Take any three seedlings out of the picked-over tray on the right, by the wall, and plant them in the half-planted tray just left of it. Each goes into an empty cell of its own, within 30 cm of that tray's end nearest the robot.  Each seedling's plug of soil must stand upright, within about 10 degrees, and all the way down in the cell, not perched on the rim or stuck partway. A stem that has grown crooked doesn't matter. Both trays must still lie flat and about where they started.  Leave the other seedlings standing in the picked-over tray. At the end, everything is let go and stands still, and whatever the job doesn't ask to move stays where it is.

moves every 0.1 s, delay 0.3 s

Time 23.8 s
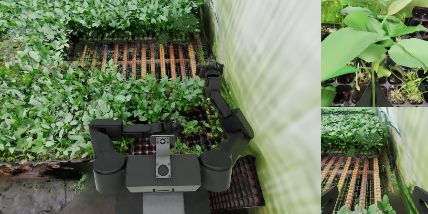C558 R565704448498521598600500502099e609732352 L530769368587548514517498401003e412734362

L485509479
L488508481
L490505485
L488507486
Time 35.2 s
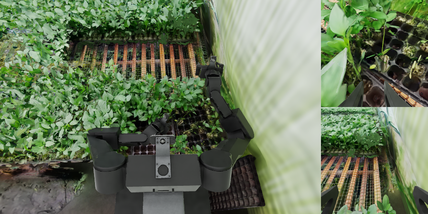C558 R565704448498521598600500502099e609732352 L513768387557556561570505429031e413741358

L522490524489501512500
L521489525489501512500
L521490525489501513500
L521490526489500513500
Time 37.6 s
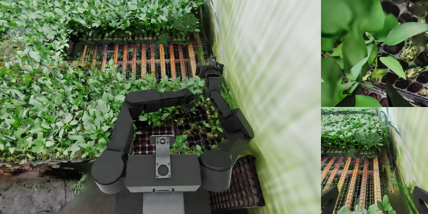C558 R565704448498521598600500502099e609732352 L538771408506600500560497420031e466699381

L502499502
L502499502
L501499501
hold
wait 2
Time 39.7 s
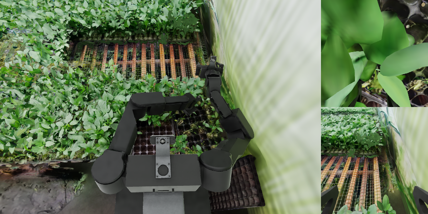C558 R565704448498521598600500502099e609732352 L539778408500600507562506422031e471701380

L497512500498501496500
L496511502498500496500
L496510503498500496500
L496509503499499497500
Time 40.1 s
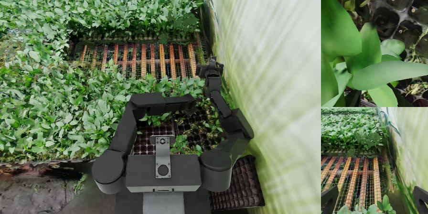C558 R565704448498521598600500502099e609732352 L542780407508599507558501418031e470703380

L495506503
L495504502
L495503502
L495503502
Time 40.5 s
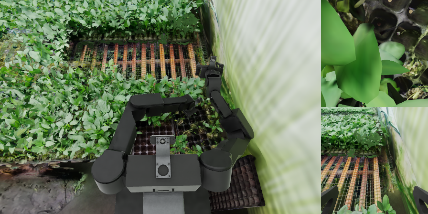C558 R565704448498521598600500502099e609732352 L542782407511599506557499418031e469704380

L496503501
hold
hold
hold
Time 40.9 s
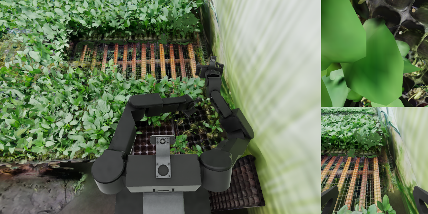C558 R565704448498521598600500502099e609732352 L541783407511599506558498419031e468705380

hold
L500500500500501500469
L500500500500500500469
L500500501500500500483
hold
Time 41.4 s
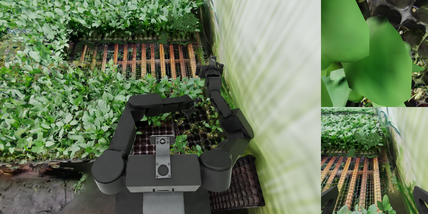C558 R565704448498521598600500502099e609732352 L541783407511599505558498418017e468705380

L502500499
hold
L501491499
L500481500
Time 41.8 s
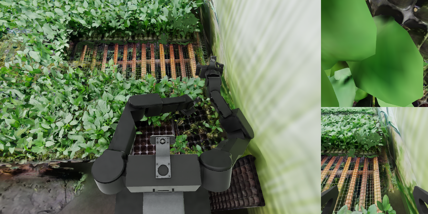C558 R565704448498521598600500502099e609732352 L541782408511599506558498419003e467703380

L502466500
L501454500501501498498
L493461496507504492498
L484476488511506487498
L476491479511508486498
L479497473510510486498
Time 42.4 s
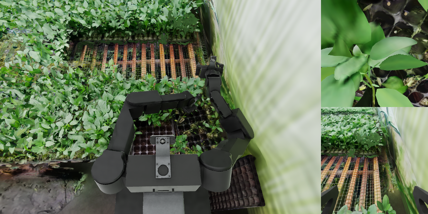C558 R565704448498521598600500502099e609732352 L540768408518598512558499418003e459700381

L483499470509510486498
L482498471509509485498
L479499473510509486498
L477500474510508486498
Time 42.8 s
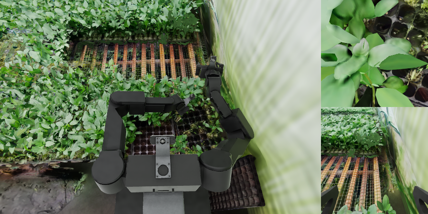C558 R565704448498521598600500502099e609732352 L533766403537590524551502414003e442701381

L478501473509508487498e456519486
L477503472509508487498
L478503472509508486498
L477502473509508487498
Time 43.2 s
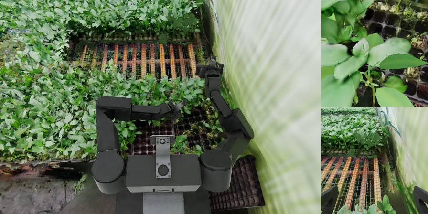C558 R565704448498521598600500502099e609732352 L526764397558574535544508411003e425707377

L477503474509507488498
L479504477508506489498
L486504481504505493498
L489503485503504495498
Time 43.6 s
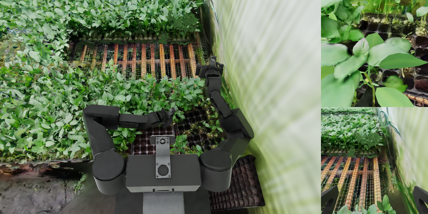C558 R565704448498521598600500502099e609732352 L517763389577550540537516409003e409714369

L491499487505504493498
L489503486503503495498
L490506487502502497498
L494502489502503497498
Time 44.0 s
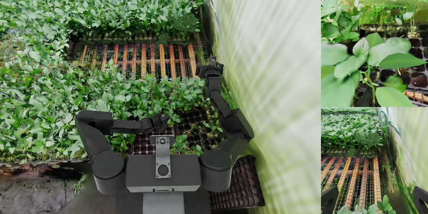C558 R565704448498521598600500502099e609732352 L514762386583539540535519408003e403717365

L494502489502503497498
L492502490503503497498
L492503489502502497498
L494503491501502498498
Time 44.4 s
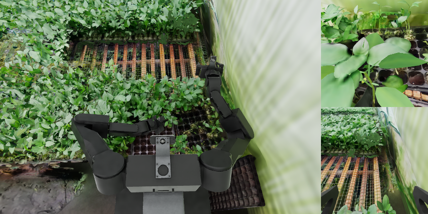C558 R565704448498521598600500502099e609732352 L511762383586532539534521408003e399718361

L497503491
L499502494
L499502495
L499502494
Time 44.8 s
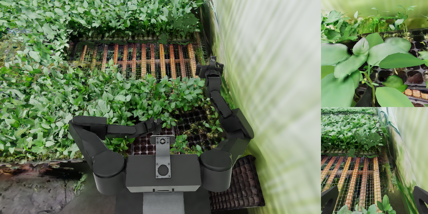C558 R565704448498521598600500502099e609732352 L509763382588528539533522408003e397719360

L499502495
L499501496
L500500498
hold
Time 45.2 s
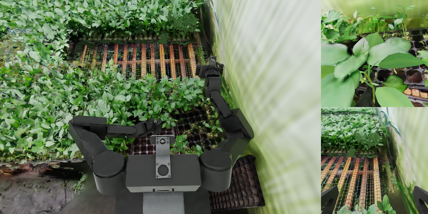C558 R565704448498521598600500502099e609732352 L509763381588529538533522408003e397719360

hold
hold
hold
hold
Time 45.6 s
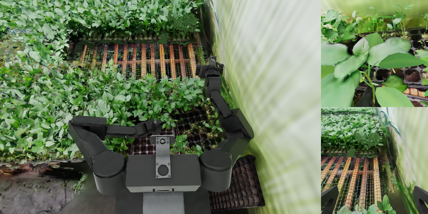C558 R565704448498521598600500502099e609732352 L509763380588529538532522408003e396719359

L495504495
L490508491501501501498
L484515486
L483517485499501501498
L488513487
L491510491499501501498
L493508491
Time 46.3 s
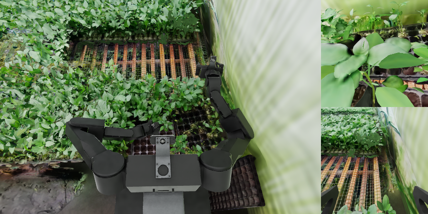C558 R565704448498521598600500502099e609732352 L504767376588529537530524408003e394719357

L492509492
L495510495
L498509499
L500509501
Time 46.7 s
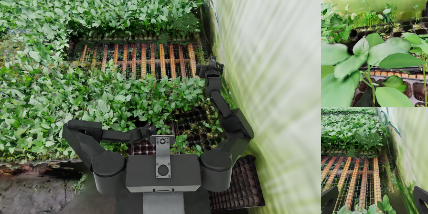C558 R565704448498521598600500502099e609732352 L501771372589530535529524407003e391720354

L500510500
L499512500
L499512500
L499511500
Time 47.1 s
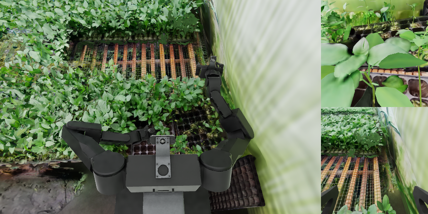C558 R565704448498521598600500502099e609732352 L501772371589529535529523407003e391721353

L500509500
L501507500
L501506501
L501506501
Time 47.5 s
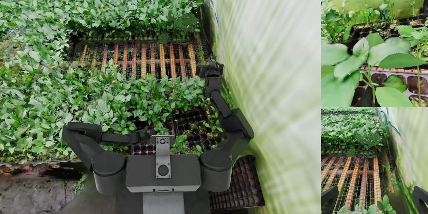C558 R565704448498521598600500502099e609732352 L500774371589529535529523407003e391722353

L501506501
L501504500
L501502500
hold
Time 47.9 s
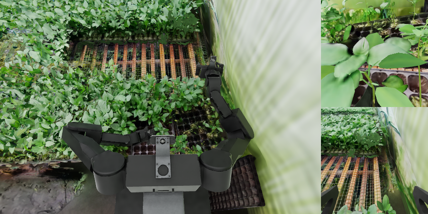C558 R565704448498521598600500502099e609732352 L500775371589530536530523407003e391723353

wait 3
L500506501
L500511501
L500516502
L499517502
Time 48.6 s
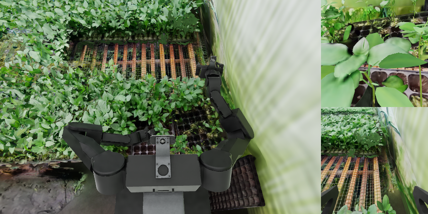C558 R565704448498521598600500502099e609732352 L501776372589529536530523407003e392724353

L499515503
L499512504
L499507503
L499503502
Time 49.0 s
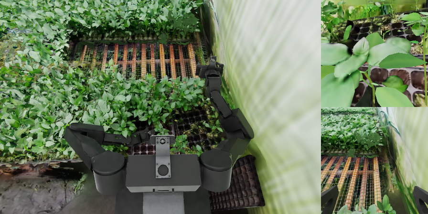C558 R565704448498521598600500502099e609732352 L501781373589529536529523407003e393725354

L499502501500500501530
L499502501500500501530
L499501501500500500523
L499499502501500500505
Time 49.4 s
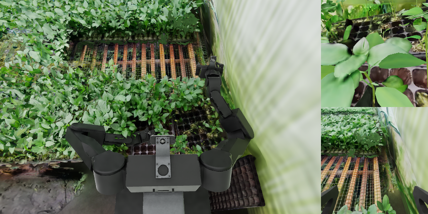C558 R565704448498521598600500502099e609732352 L501782373589529535529523407009e394726354

L499500502
L500499502
hold
L491496498
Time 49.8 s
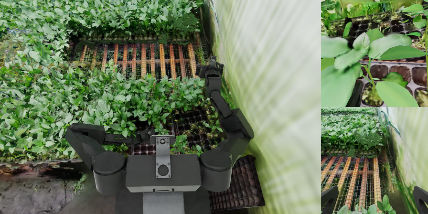C558 R565704448498521598600500502099e609732352 L500783373589530535529523407031e392725353

L483493494
L468486489
L460478484
L469461488
L482450492
L494452494
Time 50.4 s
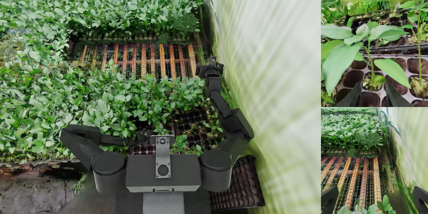C558 R565704448498521598600500502099e609732352 L490780369588531535528523407031e386721349

L496461495
L497477498
L499485500
L500492501
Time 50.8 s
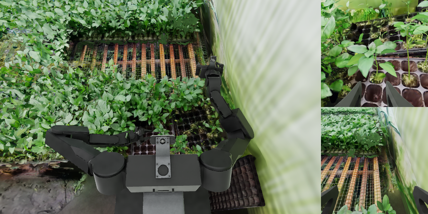C558 R565704448498521598600500502099e609732352 L485766366589531534527524407031e378711343

L500493501
L500493501
L500493501
L499494501
L499496501
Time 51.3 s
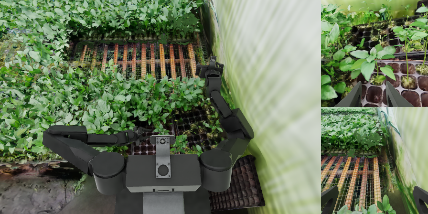C558 R565704448498521598600500502099e609732352 L485764366589530534528524407031e377710342

L499498501
hold
hold
hold
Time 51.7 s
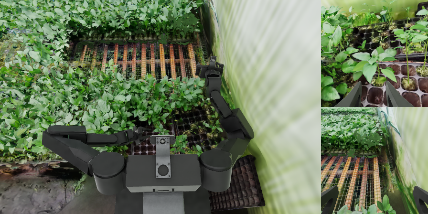C558 R565704448498521598600500502099e609732352 L485763366589530535528524407031e377709341

hold
hold
hold
hold
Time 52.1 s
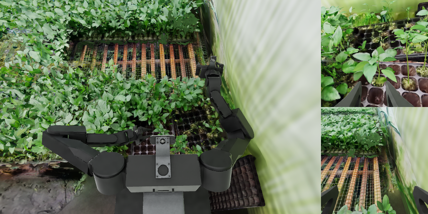C558 R565704448498521598600500502099e609732352 L485763366589530535528524407031e377709341

hold
hold
hold
hold
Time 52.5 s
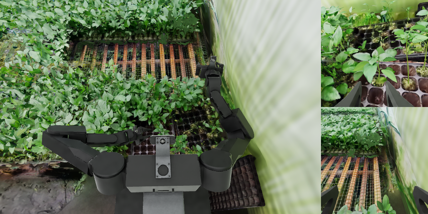C558 R565704448498521598600500502099e609732352 L485763367589530535528524407031e377709341

hold
hold
hold
hold
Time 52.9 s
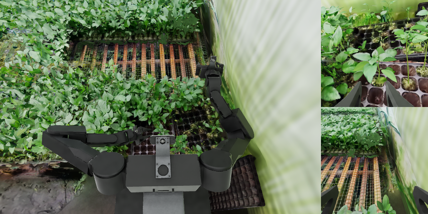C558 R565704448498521598600500502099e609732352 L485763367589530535528524407031e377709341

done
